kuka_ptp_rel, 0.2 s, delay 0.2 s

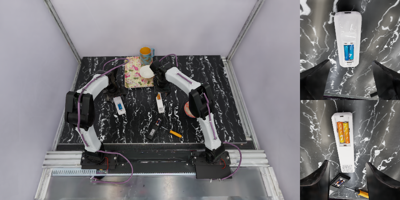R joints 34 130 113 -63 4 29, 374 -42 79, 20 4 -98, 9 -100 -2, 59. L joints -11 105 77 -51 -3 -32, 346 232 79, 21 2 -98, 36 -93 6, 72. Camera -176 14 958, 50 1 -86, 0 -100 -1

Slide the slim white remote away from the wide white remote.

R: PTP_REL {A1 -0.06, A2 1.74, A3 2.34, A4 -1.72, A5 -0.55, A6 -0.68}
R: GRIP(58.2)
L: PTP_REL {A1 0.04, A2 1.66, A3 1.40, A4 -1.18, A5 0.09, A6 -0.12}
L: GRIP(71.6)
